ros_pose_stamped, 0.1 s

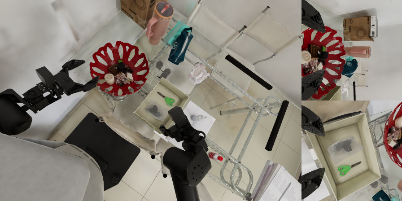R 404 -216 145, 25 29 -93, 92 -37 13, 81. L 371 223 208, 95 -15 -28, -15 -99 3, 92. Camera 241 -66 855, 26 -2 -97, 58 -80 17
right_pose: {position: {x: 0.4036, y: -0.2161, z: 0.1447}, orientation: {x: -0.807, y: -0.559, z: -0.187, w: 0.049}}
right_gripper: {position: 0.0805}
left_pose: {position: {x: 0.3705, y: 0.2227, z: 0.2084}, orientation: {x: 0.797, y: -0.053, z: 0.598, w: 0.057}}
left_gripper: {position: 0.0924}

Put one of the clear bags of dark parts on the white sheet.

right_pose: {position: {x: 0.4181, y: -0.1809, z: 0.1272}, orientation: {x: -0.739, y: -0.666, z: -0.098, w: 0.036}}
right_gripper: {position: 0.0796}
